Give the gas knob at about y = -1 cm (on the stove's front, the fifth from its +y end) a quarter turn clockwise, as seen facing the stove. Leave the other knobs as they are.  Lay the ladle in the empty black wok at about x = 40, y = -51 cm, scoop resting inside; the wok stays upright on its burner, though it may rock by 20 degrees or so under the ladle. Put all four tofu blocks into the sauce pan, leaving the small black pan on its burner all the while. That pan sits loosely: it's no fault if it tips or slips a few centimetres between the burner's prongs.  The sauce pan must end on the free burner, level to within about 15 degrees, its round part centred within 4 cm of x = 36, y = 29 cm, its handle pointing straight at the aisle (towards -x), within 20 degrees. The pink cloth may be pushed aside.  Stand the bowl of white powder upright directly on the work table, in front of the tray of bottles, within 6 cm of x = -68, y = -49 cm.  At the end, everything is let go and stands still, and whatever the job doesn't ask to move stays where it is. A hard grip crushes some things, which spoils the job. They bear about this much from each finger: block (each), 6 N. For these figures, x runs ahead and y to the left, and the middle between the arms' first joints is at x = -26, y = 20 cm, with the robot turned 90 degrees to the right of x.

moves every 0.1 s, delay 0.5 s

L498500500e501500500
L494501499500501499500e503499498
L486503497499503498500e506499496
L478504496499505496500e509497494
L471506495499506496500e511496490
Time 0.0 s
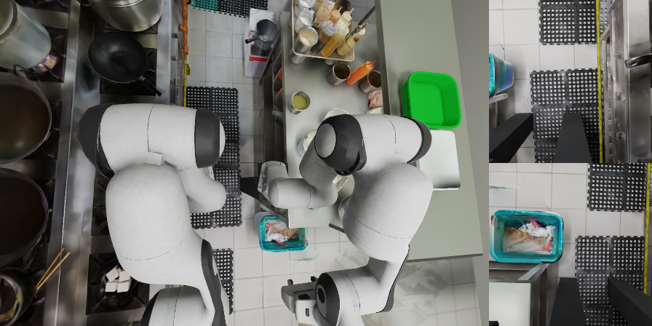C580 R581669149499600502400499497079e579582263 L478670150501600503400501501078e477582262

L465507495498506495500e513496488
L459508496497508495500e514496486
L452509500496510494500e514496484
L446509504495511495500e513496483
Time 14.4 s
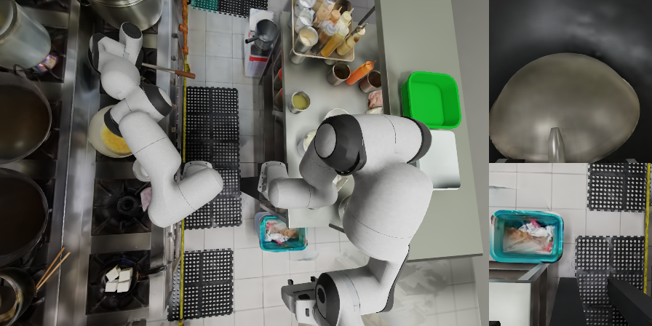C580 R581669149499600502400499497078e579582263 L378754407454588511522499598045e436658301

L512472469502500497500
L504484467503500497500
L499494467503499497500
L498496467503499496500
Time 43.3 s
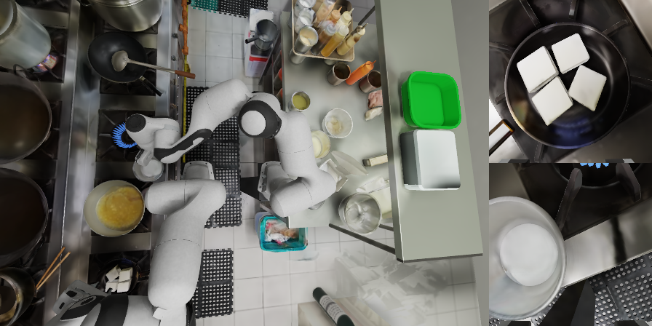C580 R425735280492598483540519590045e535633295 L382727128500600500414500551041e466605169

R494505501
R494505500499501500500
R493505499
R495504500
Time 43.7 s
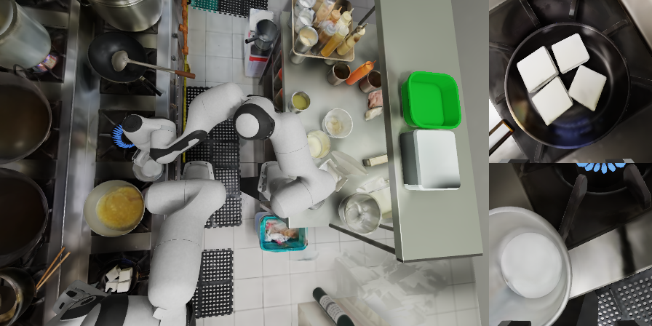C580 R420738280492598482540520589045e531637294 L382727128500600500414500551041e466605169

R497502500
hold
hold
hold
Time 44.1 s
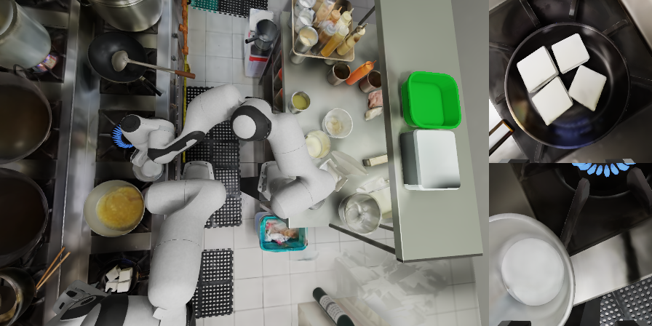C580 R419740280492598481541521589045e530639293 L382727128500600500414500551041e466605169

R499511498
R497523496
R495534494
R494534495
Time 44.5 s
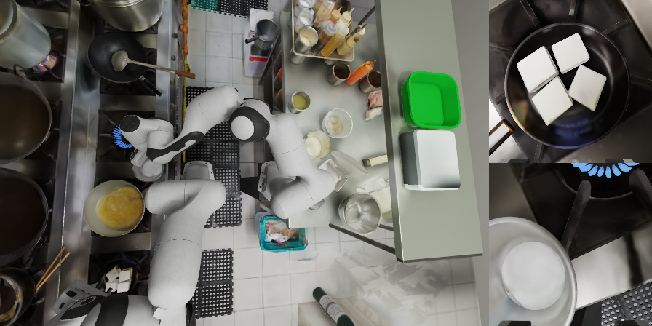C580 R418741280492598481541521589045e529641293 L382727128500600500414500551041e466605169

R496518498
R497513499
R498514499
R498520497
R497515497
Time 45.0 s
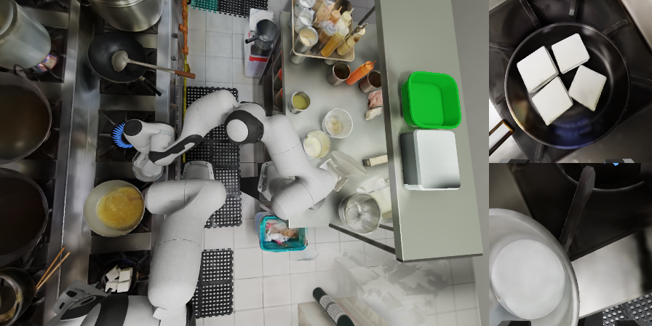C580 R417750278492598480541521589045e526646292 L382727128500600500414500551041e466605169

R497509499
R498507500
R499510499
R499510498
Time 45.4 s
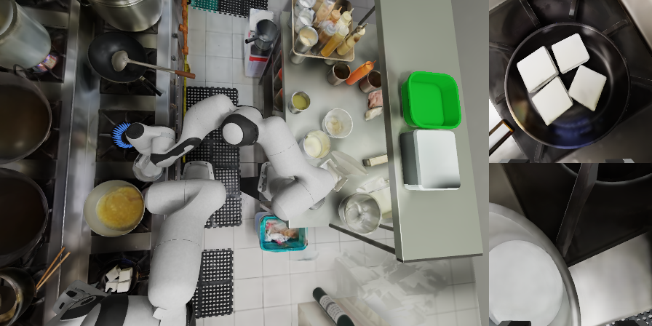C580 R416757277492598481541521589045e524650291 L382727128500600500414500551041e466605169

R498508499
R498507499
R498508499
R499505500
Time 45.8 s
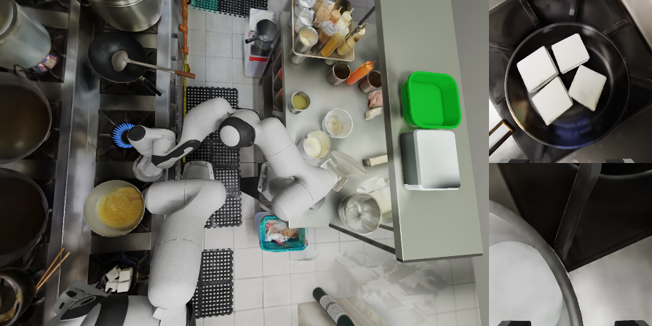C580 R416761276492598481541521589045e523654290 L382727128500600500414500551041e466605169

R499502501
hold
hold
hold
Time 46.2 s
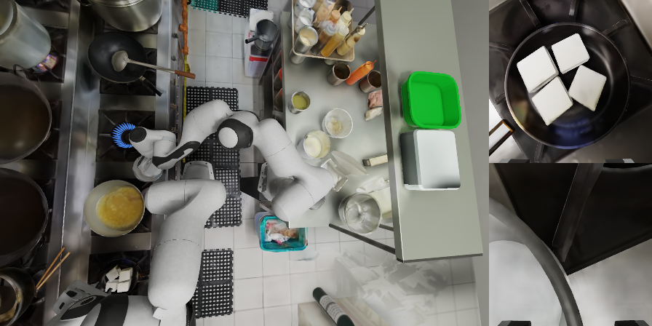C580 R415764276492598481541521589045e522656289 L382727128500600500414500551041e466605169

hold
R500500500500500501460
R500500499500500501460
R501501499500500500471
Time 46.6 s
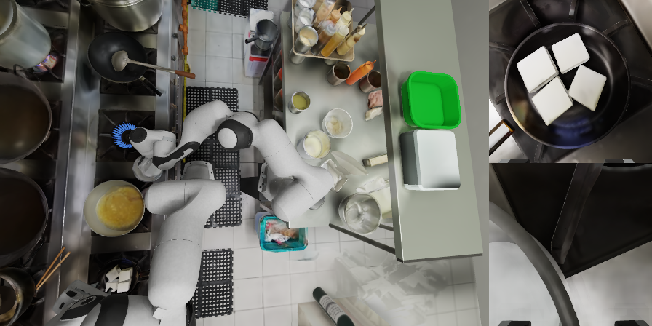C580 R415765276492598481541521589045e522657289 L382727128500600500414500551041e466605169

R501501500500500500492
R501501502500500500493
R501500502500500500493
R502479506
R503457510
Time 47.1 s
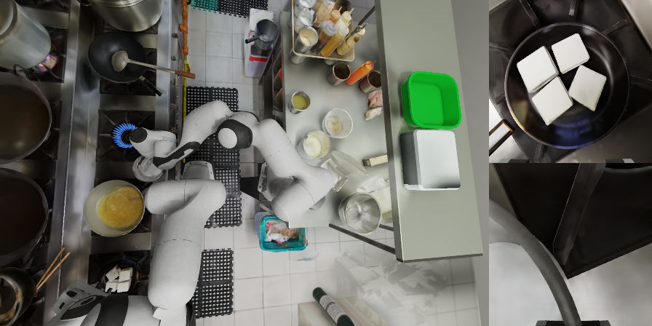C580 R415765275491598481541521589008e522657289 L382727128500600500414500551041e466605169

R507439513
R510438509499501499493
R519449511499503499493
R526454517499506500493
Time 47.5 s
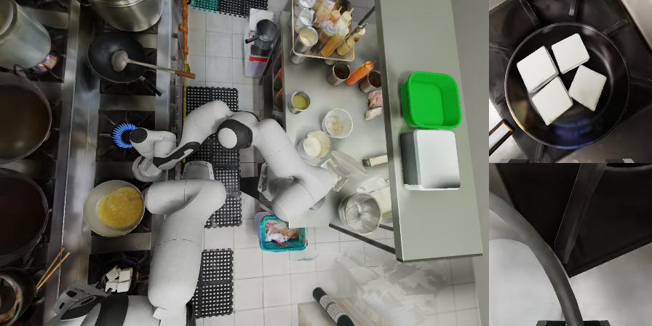C580 R415765275491598481541521589007e522655289 L382727128500600500414500551041e466605169

R531466518499507500493
R530477514499506501493
R526486509499506501493
R526488510500507501493
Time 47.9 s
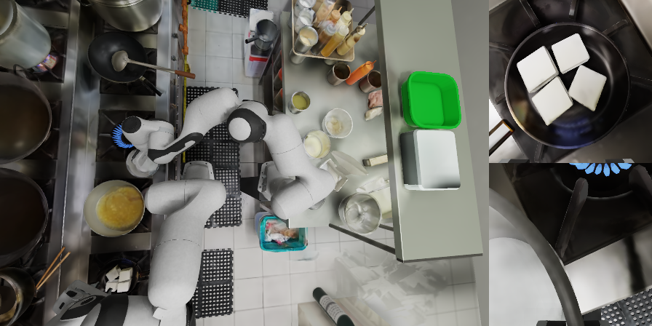C580 R418743281491598481543520588007e530641293 L382727128500600500414500551041e466605169

R530489514500508500493
R530492514500508500493
R530493513499507501493
R529493513500507501493
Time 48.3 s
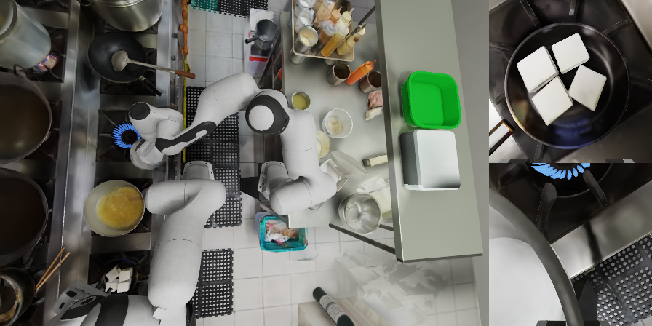C580 R430731289490598482551521583007e542629298 L382727128500600500414500551041e466605169

R529493512500508500493
R529493513500508500493
R529493513499508501493
R529493513499508501493
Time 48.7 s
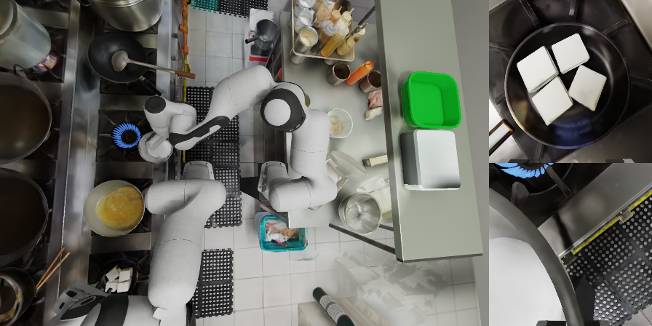C580 R442728296488598484561520577007e552622299 L382727128500600500414500551041e466605169

R530494513500508500493
R529493513500508500493
R528493513500507501493
R530494514499507501493
